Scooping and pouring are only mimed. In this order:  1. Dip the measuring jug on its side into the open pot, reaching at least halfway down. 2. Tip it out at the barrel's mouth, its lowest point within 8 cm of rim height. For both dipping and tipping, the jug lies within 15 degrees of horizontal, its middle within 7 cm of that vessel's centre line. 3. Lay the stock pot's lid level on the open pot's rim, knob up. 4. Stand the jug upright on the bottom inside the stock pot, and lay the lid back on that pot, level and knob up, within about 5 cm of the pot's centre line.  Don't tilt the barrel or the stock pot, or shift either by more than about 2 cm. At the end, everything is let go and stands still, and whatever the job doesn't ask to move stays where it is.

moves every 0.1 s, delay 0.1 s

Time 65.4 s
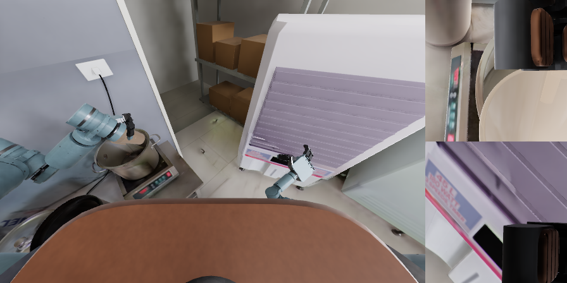C550 R609655352480571568402493479145e597622256 L378610358511596474407519530084e365581296 E500550

L494499502500497500490
hold
hold
hold
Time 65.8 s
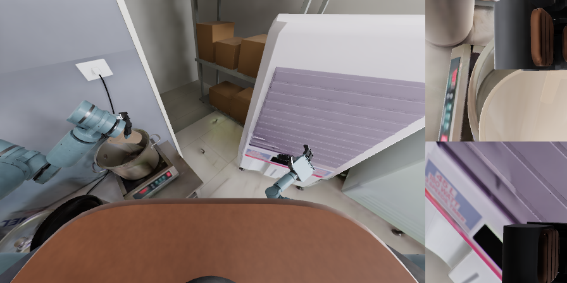C550 R609655352480571568402493479145e597622256 L377609358512596474406519527084e365581296 E500550

L497504501498502500490
L493508503497503502490
L486516505494505504490
L481522506492508505490
L473530508489511507490
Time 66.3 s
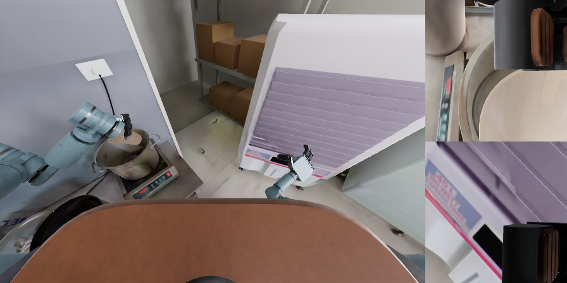C550 R609655352480571568402493479145e597622256 L372615361504594466408517535084e361582293 E500550

L468536510487513509490e485509484
L466538511486513509490e487508486
L467540511486514509490
L468540510487513509490
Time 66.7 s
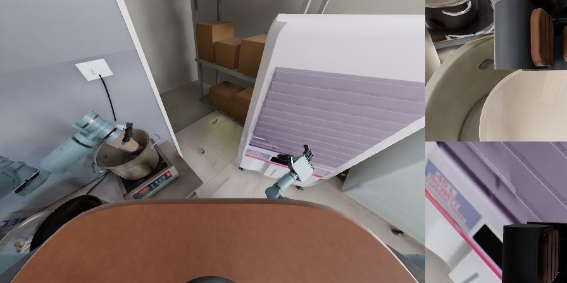C550 R609655352480571568402493479145e597622256 L358631366481584449416513552084e356585288 E500550

L470541509487512508490
L477542507490509506490
L482543504493506505490
L490544502496504503490
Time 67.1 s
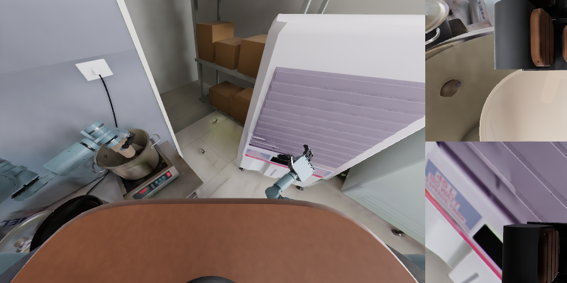C550 R609655352480571568402493479145e597622256 L347650370464572441423513562084e356588286 E500550

L495545501498502501490e514511503
L499541499e516510504
L500534499
L500528499
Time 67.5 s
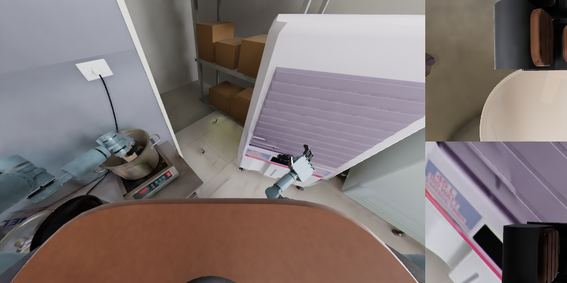C550 R609655352480571568402493479145e597622256 L345667370462571440424513563084e362593287 E500550

L501523499
L501515500
L501510499
L500506499
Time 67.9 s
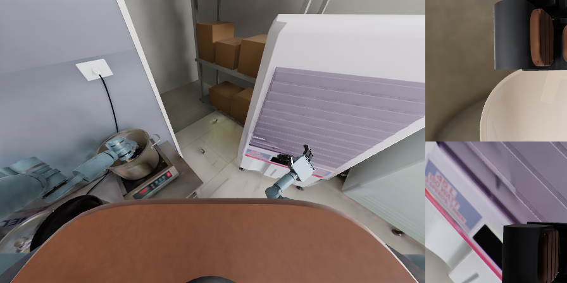C550 R609655352480571568402493479145e597622256 L345674370462571440424513563084e367596287 E500550

L500504500
L501502500
hold
hold
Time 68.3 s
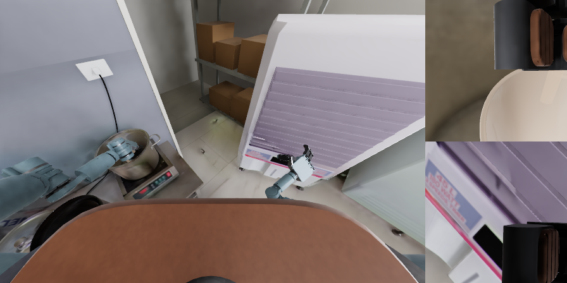C550 R609655352480571568402493479145e597622256 L345675370462570440424512564083e368597288 E500550

hold
L501501500500500500535
L501501500500500500535
L502499499499500500525
L501498498
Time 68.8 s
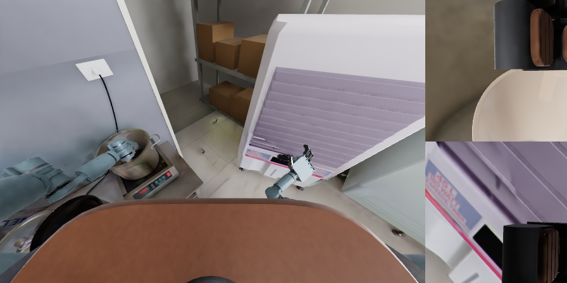C550 R609655352480571568402493479145e597622256 L345676370462570439424513563105e367597287 E500550

L502491499
L502484499
L500474498
L499466497
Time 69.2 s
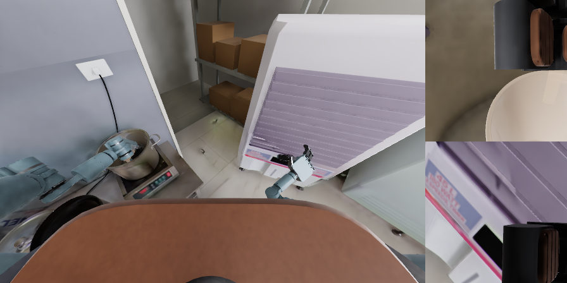C550 R609655352480571568402493479145e597622256 L347669369462570439424514563105e362594286 E500550

L495459492
L492455486
L488452479
L486451473
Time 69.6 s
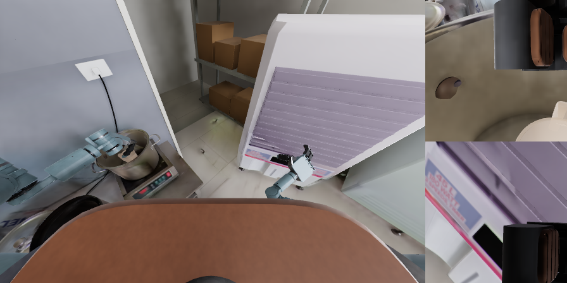C550 R609655352480571568402493479145e597622256 L344650362462570439424514563106e350585281 E500550

L482456469502499501500
L479460466503498501500
L474471463504497500500e471468468
L469481461506494499500
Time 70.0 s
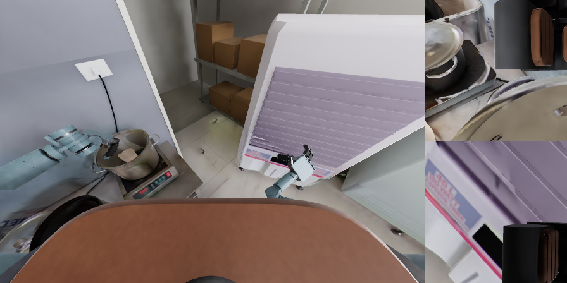C550 R609655352480571568402493479145e597622256 L335634347465572441422512561106e336572269 E500550

L464492458508492499500
L461501457510491499500
L459505454509490500500
L459506454509490499500
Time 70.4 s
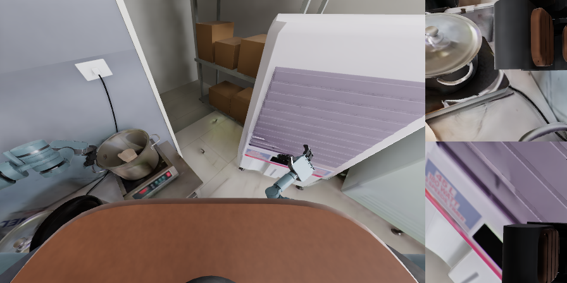C550 R609655352480571568402493479145e597622256 L320633328476582448414506551106e328561254 E500550

L458507454510490499500
L458507454509490500500
L461510453507492499500
L463512453507493498500
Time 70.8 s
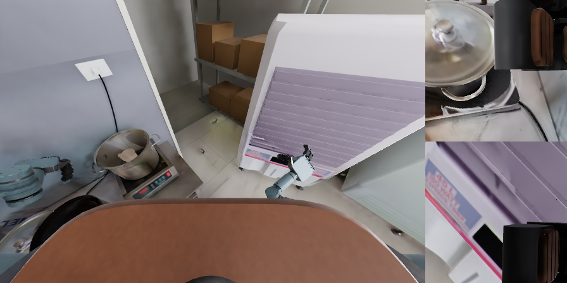C550 R609655352480571568402493479145e597622256 L303636309486591460408503538106e326551243 E500550

L466516451504495498500
L469519450502498498500
L472523449501500497500
L474526448499503497500
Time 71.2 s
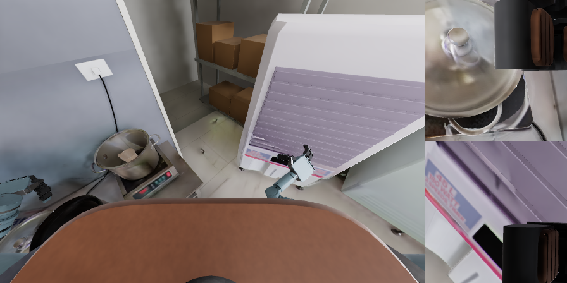C550 R609655352480571568402493479145e597622256 L289644288493594467406505534106e326547240 E500550

L475526449498503497500
L476526450498503497500
L481522458498503498500
L485519465498502498500
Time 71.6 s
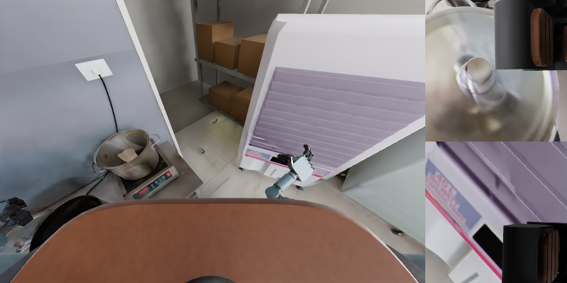C550 R609655352480571568402493479145e597622256 L279654268497594467408510537106e326552243 E500550

L489514477
L494509484499502499500
L498504493
L499502498
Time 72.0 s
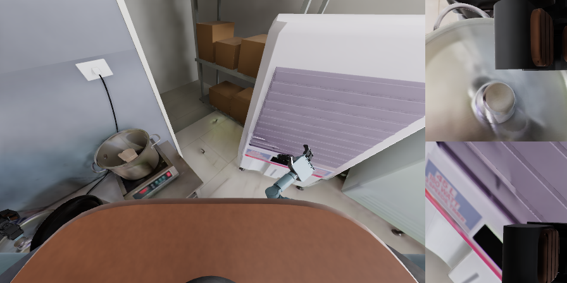C550 R609655352480571568402493479145e597622256 L275657261499594467409512539106e326558244 E500550

hold
hold
hold
L499504499500500500462
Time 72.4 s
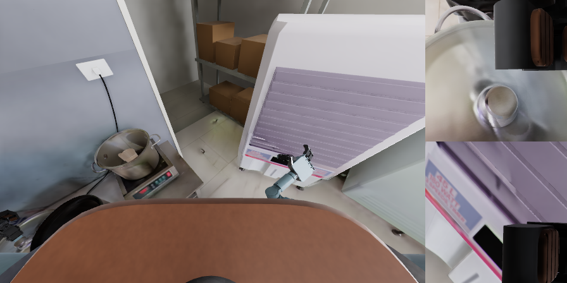C550 R609655352480571568402493479145e597622256 L275658261498594466409512539106e326559244 E500550

L497508497501500500462
L494515493502501500500
L491521490502501500500
L491525489501501500500
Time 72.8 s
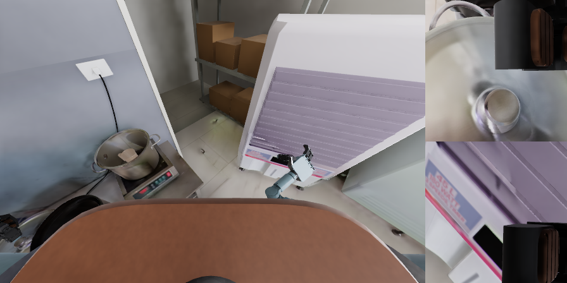C550 R609655352480571568402493479145e597622256 L272663259498595469409511540067e327567243 E500550

L492527490502501500500
L495526492
L498523494
L499518498
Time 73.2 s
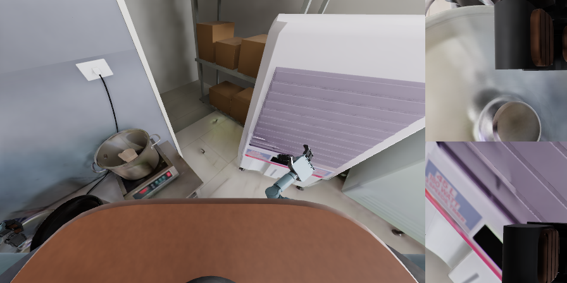C550 R609655352480571568402493479145e597622256 L269674256498596471409510541067e331581240 E500550

L500514500
L501509500
L501506500
L500503500
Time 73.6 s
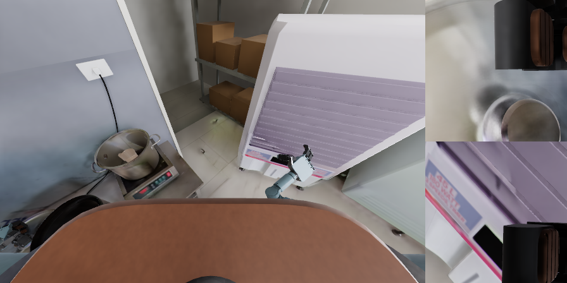C550 R609655352480571568402493479145e597622256 L269678256498596471409510541067e333586239 E500550

hold
hold
hold
L501500500500500500460
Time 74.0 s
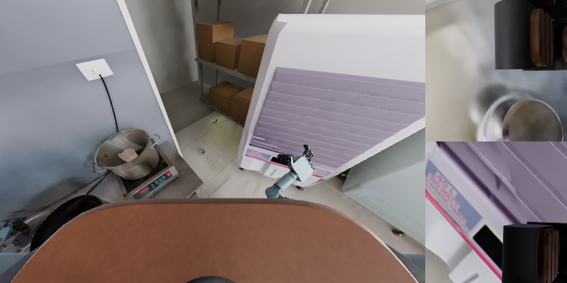C550 R609655352480571568402493479145e597622256 L269678256498596471409510541067e334587239 E500550

L501500500500500500460
L500500500501500500469
L500500500500500500471
L500500500500500500476
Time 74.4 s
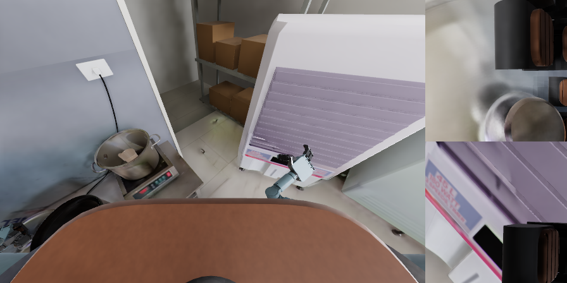C550 R609655352480571568402493479145e597622256 L269679256498596471409510541031e334587239 E500550

L500500501501500500476
L500500499500500500476
L500495500
L500491500
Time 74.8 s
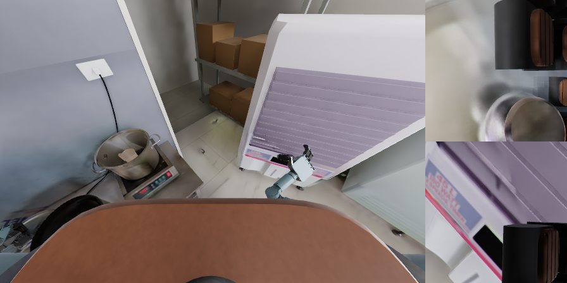C550 R609655352480571568402493479145e597622256 L270678256499596471409511541031e333585239 E500550

L500483505500502501490
L500477510500504501490
L500472521501508500490
L501469530501511500490
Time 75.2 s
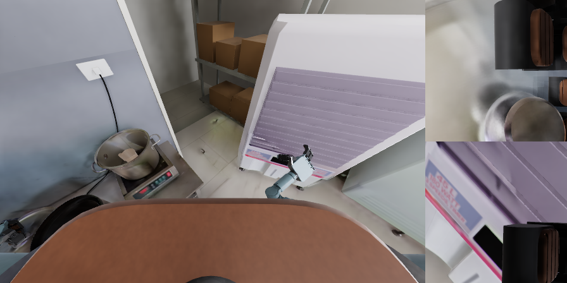C550 R609655352480571568402493479145e597622256 L270671259497596471411510545031e330578241 E500550

L501470540500515500490
L502471549500518500490
L504471551501518501490
L507471552501518501490
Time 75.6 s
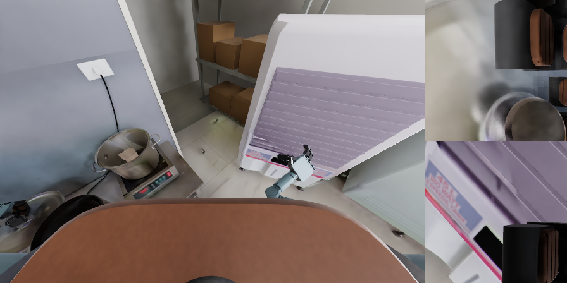C550 R609655352480571568402493479145e597622256 L273657280490596473428511568031e327565244 E500550

L512471551501517500490
L515471550501516500490
L519471549501516501490
L522471548501515501490
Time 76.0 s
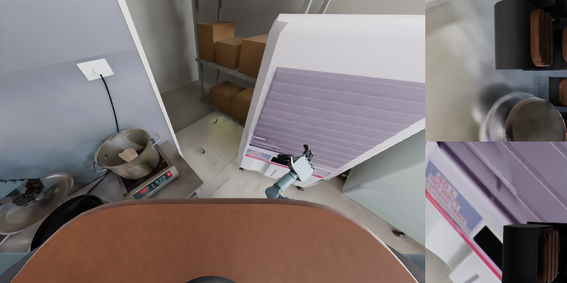C550 R609655352480571568402493479145e597622256 L280646301483596477448511585031e326556244 E500550

L524472547501515500490
L525473547501515500490
L528479545501513501490
L532483543501512501490
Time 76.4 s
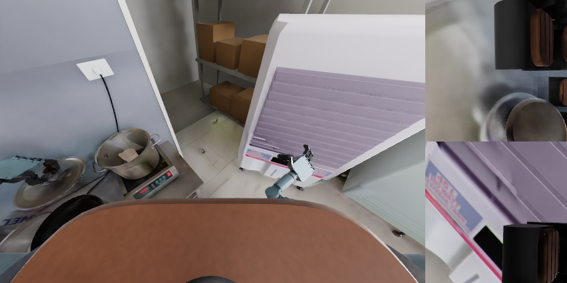C550 R609655352480571568402493479145e597622256 L292636321478596481468511594031e326552243 E500550

L539488541501510500490
L542493539501509500490
L546496538501508499490
L547498538501507500490
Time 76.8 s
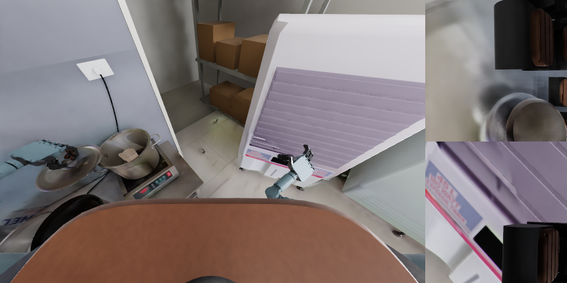C550 R609655352480571568402493479145e597622256 L311633338476596485482511598031e326554245 E500550

L547498537501508499490
L547498537501508499490
L547498537500508500490
L548498537500508500490
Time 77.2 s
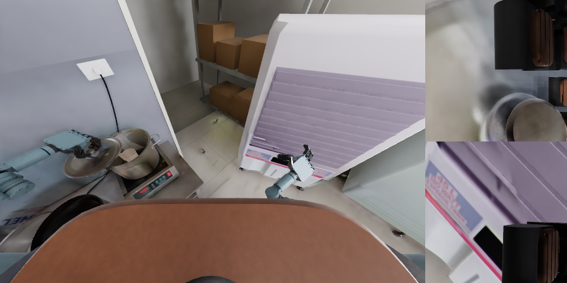C550 R609655352480571568402493479145e597622256 L331633353475596487494512599031e327560252 E500550

L545500536501507500490
L543502533501507500490
L533507525500506500490
L524512519500504499490
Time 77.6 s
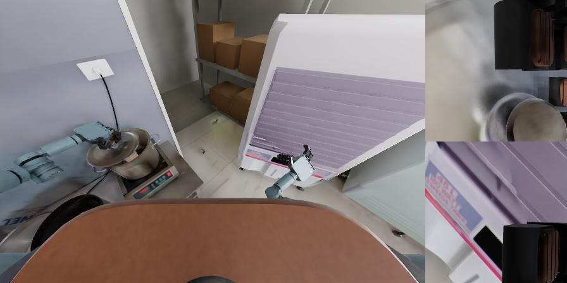C550 R609655352480571568402493479145e597622256 L350634367474596490504511599031e331566262 E500550

L514515512
L507516505
L503514502
L501510500
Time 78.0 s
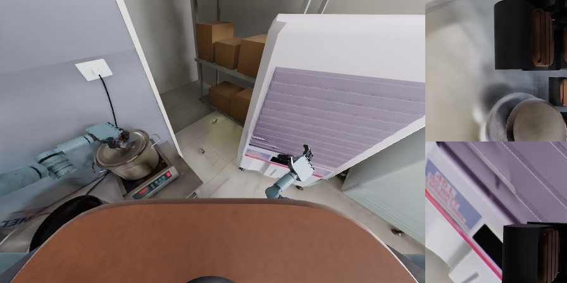C550 R609655352480571568402493479145e597622256 L353641370474596491506511599031e334570267 E500550

L500506500
L500503500
hold
hold
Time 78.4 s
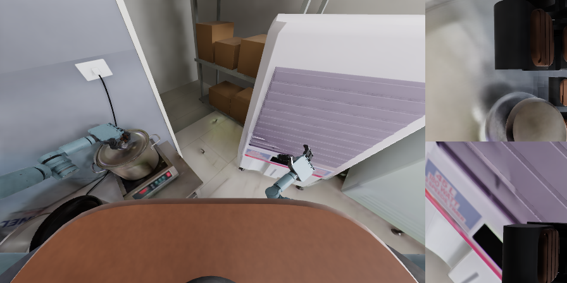C550 R609655352480571568402493479145e597622256 L354641370474596492506510599031e334570267 E500550

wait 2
L500496500500500500540
L500491500500500500540
L497482497500500501540
L496475494500500501540
L492472486500500500529
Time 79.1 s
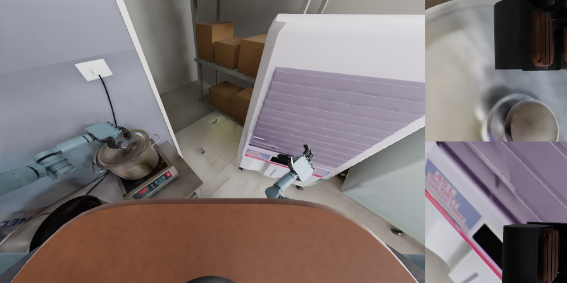C550 R609655352480571568402493479145e597622256 L353635368473596491506511599088e332566264 E500550

L488471478500500500510
L483476469
L480481462
L482486464
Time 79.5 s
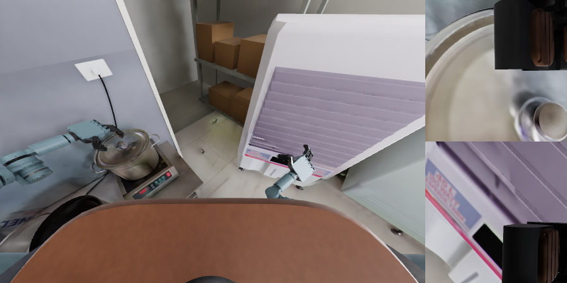C550 R609655352480571568402493479145e597622256 L346625355473596491506511599097e328557253 E500550

L484488470
L489492479
L493495487
L496498494
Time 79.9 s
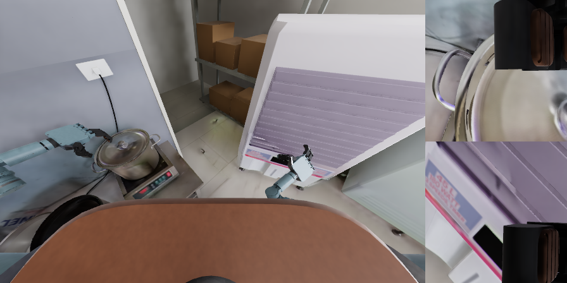C550 R609655352480571568403493479145e597622256 L341621345473596490505511599097e326552243 E500550

L498499499
hold
hold
hold
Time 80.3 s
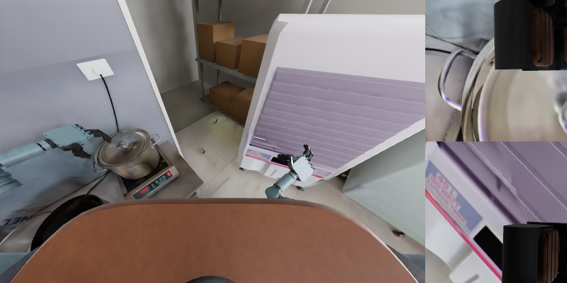C550 R609655352480571568402493479145e597622256 L342621345473596491506511599097e326551243 E500550

hold
hold
hold
hold
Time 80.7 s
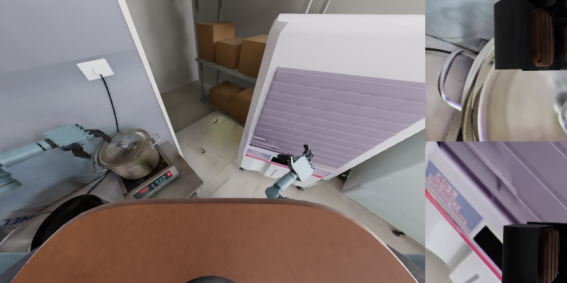C550 R609655352480571568402493479145e597622256 L342621345473596491506511599097e326551243 E500550

hold
hold
hold
hold
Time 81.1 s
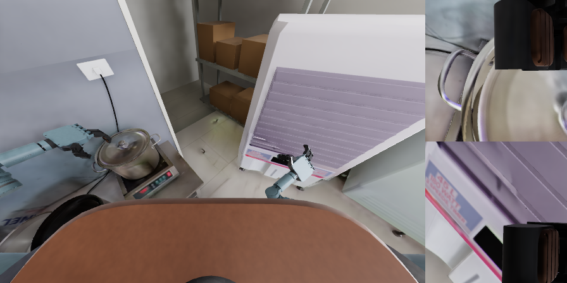C550 R609655352480571568402493479145e597622256 L342621345474596491506511599097e326551243 E500550

hold
hold
hold
hold
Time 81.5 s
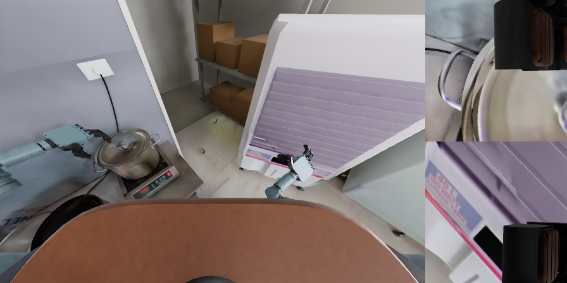C550 R609655352480571568402493479145e597622256 L342621345474596491506511599097e326551243 E500550

done
